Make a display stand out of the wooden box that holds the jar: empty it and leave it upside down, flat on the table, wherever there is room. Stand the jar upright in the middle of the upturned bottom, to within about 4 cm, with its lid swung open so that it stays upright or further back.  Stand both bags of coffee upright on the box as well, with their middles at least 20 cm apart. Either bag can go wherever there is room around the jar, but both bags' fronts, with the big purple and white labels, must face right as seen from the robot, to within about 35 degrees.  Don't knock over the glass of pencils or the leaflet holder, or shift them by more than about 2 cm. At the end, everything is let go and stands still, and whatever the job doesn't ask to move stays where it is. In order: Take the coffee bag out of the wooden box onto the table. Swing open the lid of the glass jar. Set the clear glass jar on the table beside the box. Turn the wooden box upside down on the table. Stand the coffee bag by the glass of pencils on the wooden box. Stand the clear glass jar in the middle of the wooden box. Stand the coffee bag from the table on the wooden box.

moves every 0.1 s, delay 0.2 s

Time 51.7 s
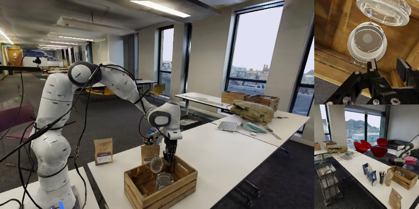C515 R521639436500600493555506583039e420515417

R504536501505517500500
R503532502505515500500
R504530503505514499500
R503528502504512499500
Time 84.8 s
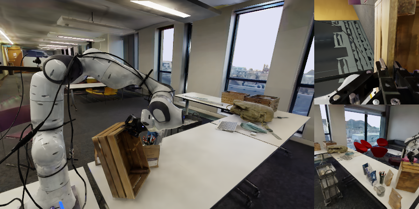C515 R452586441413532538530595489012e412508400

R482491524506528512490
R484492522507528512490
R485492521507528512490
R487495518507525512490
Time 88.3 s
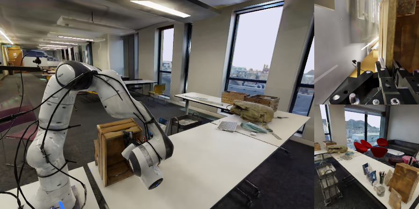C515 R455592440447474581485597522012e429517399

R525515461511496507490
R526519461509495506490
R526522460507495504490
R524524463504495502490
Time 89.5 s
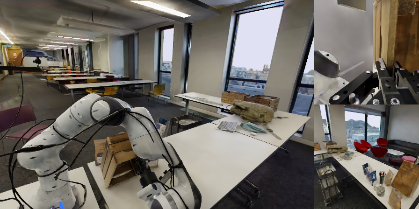C515 R476604410453450573472586542013e458549390

R519558472489496493485
R519562473489496493483
R519566474488495493482
R519567477488496493481
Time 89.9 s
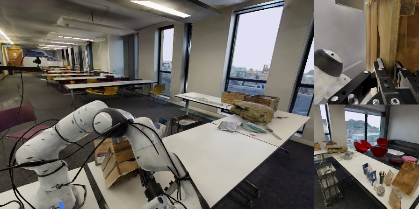C515 R482611402452452574474588540019e462558384

R518568480488496493480
R516567484488496493478
R514564488488496494477
R512560491488496494476
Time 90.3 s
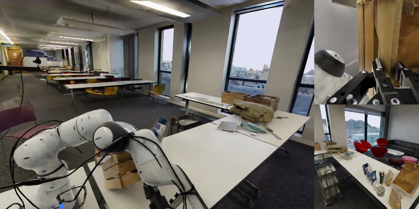C515 R486621394450455574476589538024e464568378

R510555495488496495475
R509551498488497495474
R507548500488497496473
R507545502488497496490
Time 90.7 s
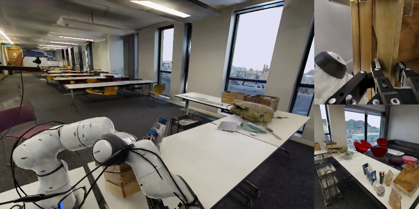C515 R489628389449457575478590537027e464577373

R506544502488497496490
R506543503489497496490
R506543502489497497490
R505542503489498497490
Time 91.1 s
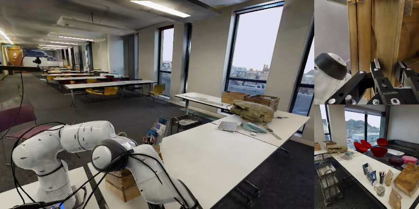C515 R490631388448458575479591536028e464581371

R504539503489498497490
R504536504489498497490
R504533505489498497490
R503532506489498497490
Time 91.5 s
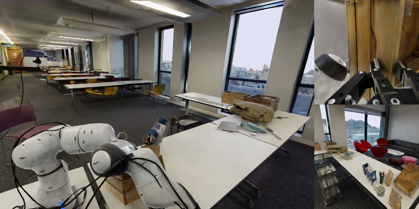C515 R491634387448458575479591536029e464584370

R503531506489498497490
R503531506489498497490
R503530506489498498490
R501525505491498498490
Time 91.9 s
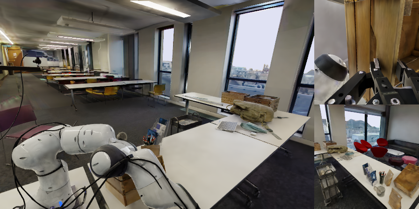C515 R491635387448460575479591535030e464585370

R500517503493499499490
R499508501496499499490
hold
R499497499
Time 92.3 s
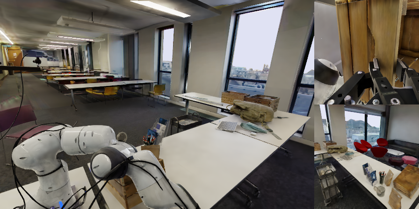C515 R492642389446467577481594527032e464587370

R498496499
R498496499
R501496497499500499540
R503496494497500498540
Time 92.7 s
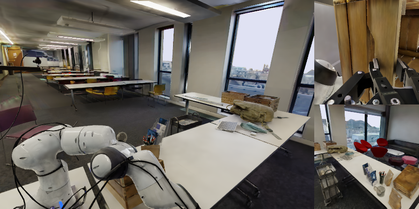C515 R492643389446468578481595526032e464587370

R504501493495500496540
R504506493493500495540
R504507492494501494540
R504511492495501494535
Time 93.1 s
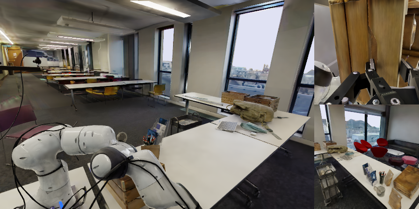C515 R492646388444473579483596521043e464587370

R504511492496501493525
R504511491497501493516
R503509492497500493506
R502508493497500494500
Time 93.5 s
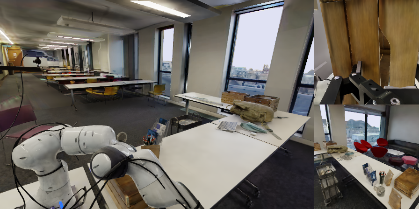C515 R494655386443488581490599507084e464587370

R501506494497500494500
R500504496498500494500
R499499497498499494500
R500499497496500493500
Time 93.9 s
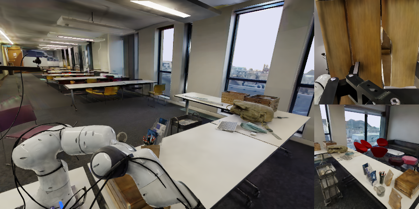C515 R495661384442498582496600499087e464586370

R503498493496501493500
R505496491497502493500
R507479487495503492500
R508462484494503491500
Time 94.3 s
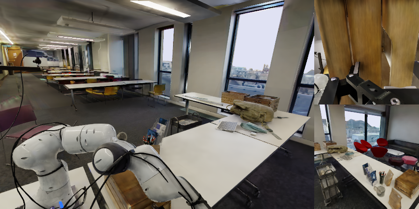C515 R497662382440507580501600492087e464584372

R508446489491502489500
R507437498488502487500
R503435509487502486500
R498437518487502485500
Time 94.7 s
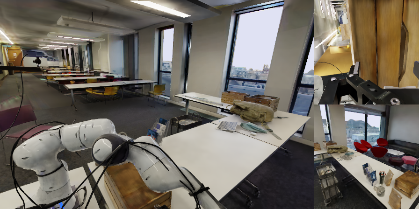C515 R500658376441519579508598483087e464578373

R492441523488503486500
R488444524489503486500
R486447524489503486500
R486448524489504486500
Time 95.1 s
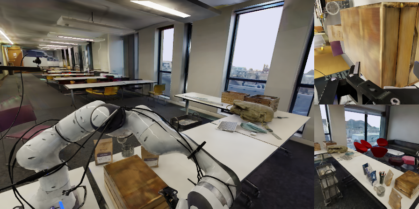C515 R506639376445546569525589461087e460553385

R486452524490504488500
R486455524492504489500
R485470521497504493500
R484483517502504497500
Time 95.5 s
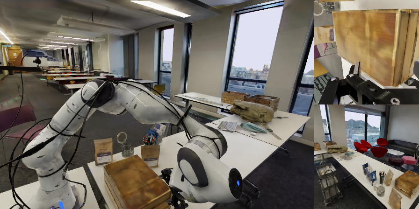C515 R507625378453566558538575446087e449534396

R483494513505504500500
R484501510506504502500
R486502509505503502500
R488500510505503502500
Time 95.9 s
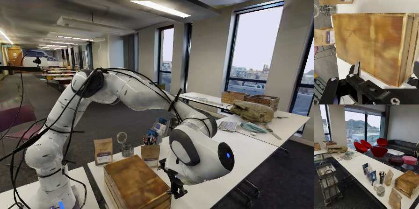C515 R507619380458572556542570442087e441526398

R491498510505502501500
R495496509504502500500
R499495507503501499500
R500495505
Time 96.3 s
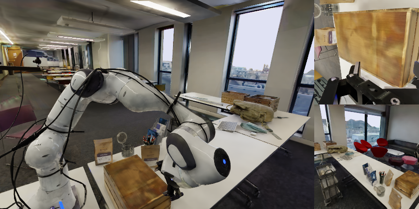C515 R503620381457569558539572443087e441525398

R501497502
hold
hold
R500502499
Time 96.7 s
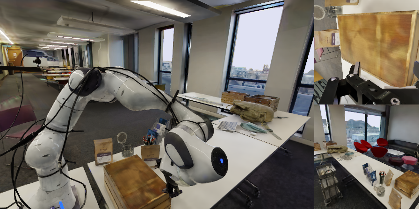C515 R503619383458568560540573444087e439524398

R501502499
R501502499
R501501499
R501501499
R501501498
R501501499
R501501499
R501501499
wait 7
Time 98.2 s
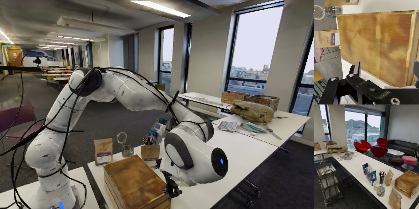C515 R503619383458568560539573444087e440524398

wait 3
R499500501501499500500e500500500
R500502505502496497500e499499501
R501505512503492494500e496497502
R503509520505486489500e493494503
R504513529506481484500e489491504
